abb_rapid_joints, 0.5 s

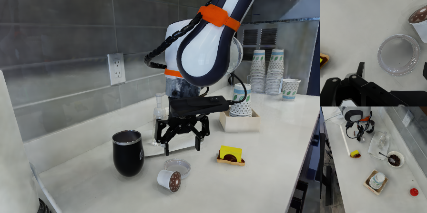R joints 18 13 2 -141 0 155 44, 451 168 59, -1 1 -100, 40 92 1, 88. Camera 67 528 368, 76 -57 -31, -61 -79 -4
MoveAbsJ [18.3,12.9,1.6,-141.3,0.2,154.9,43.5], vmax, fine, tool0;
g_MoveTo 88.2;

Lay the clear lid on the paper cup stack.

MoveAbsJ [21.5,18.9,0.2,-138.9,-1.9,158.7,51.7], vmax, fine, tool0;
g_MoveTo 87.7;
